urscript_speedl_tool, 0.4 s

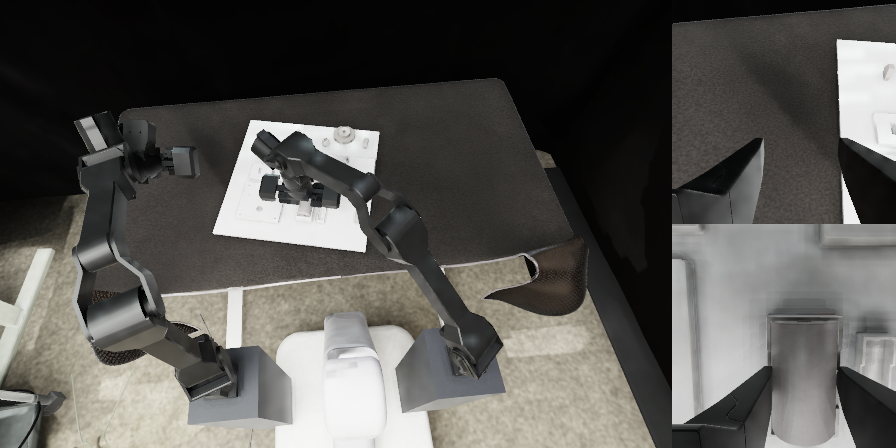R -98 800 506, 2 98 19, 99 0 -15, 28. L -383 643 532, 4 65 76, 100 -1 -5, 38. Camera 841, -2 87 49, 100 2 0

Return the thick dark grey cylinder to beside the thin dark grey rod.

speedl(in_tool([0.014, 0.001, -0.083, 0.01, 0.00, 0.00]), a=5) # right
rq_move(193) # right
speedl(in_tool([0.000, 0.000, 0.000, 0.00, 0.00, 0.00]), a=5) # left
rq_move(140) # left
